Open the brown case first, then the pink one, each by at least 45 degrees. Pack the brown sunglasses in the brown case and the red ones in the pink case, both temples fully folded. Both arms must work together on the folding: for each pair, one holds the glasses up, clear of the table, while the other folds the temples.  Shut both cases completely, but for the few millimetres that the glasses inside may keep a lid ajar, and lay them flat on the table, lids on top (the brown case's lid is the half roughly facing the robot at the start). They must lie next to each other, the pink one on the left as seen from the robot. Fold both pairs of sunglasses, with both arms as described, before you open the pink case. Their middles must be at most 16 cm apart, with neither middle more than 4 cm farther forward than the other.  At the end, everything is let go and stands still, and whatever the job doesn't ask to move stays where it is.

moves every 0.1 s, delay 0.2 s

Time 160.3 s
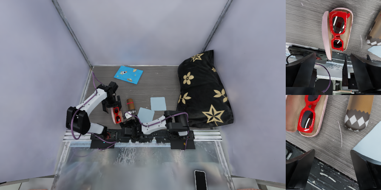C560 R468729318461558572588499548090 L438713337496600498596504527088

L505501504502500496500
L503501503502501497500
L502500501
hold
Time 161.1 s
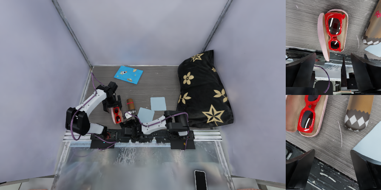C560 R468729318461558572588499548090 L439714338501600501597499526088

L503523506502496499500
L505528505502495500500
L507527506501494500500
L512521511502496499500
L516519514503498499500
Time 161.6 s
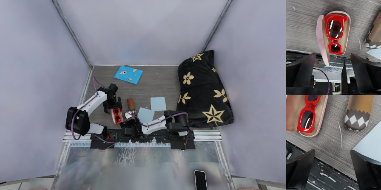C560 R468729318461558572588499548090 L439718337501600501596499527088

L514523511
L510528508
L504532500499499501500
L501533496496499502500
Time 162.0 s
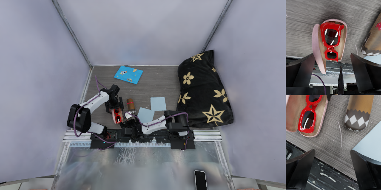C560 R468729318461558572588499548090 L442725340502600503596497529088

L501523498497499501500
L502513501
L503505503
L503503502
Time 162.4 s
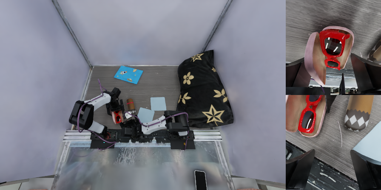C560 R468729318461558572588499548090 L441733338501600500596499529088

L503503500
L502503500
L502503499
L501502499
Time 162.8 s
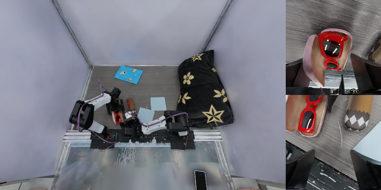C560 R468729318461558572588499548090 L441733339501600501596499529088

hold
hold
hold
hold
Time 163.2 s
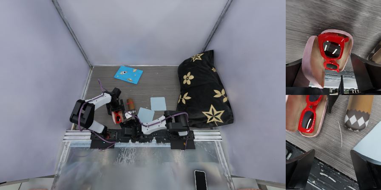C560 R468729318461558572588499548090 L442734339501600500595499530088

L502499500500500500491
L502499500500500500491
L503498500500500500485
L502497501500500500491
L502497502500500500486
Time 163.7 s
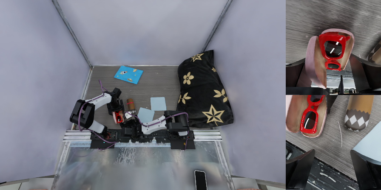C560 R468729318461558572588499548090 L442734339501600500595499530080

L502497502500499500488
L502497502500500500483
L501497502501500501487
L501497502501500501487
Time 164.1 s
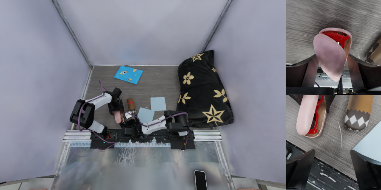C560 R468729318461558572588499548090 L443734339501600500595499530068

L501497502501500501487
L500497502501500500488
L499497503
L499497503
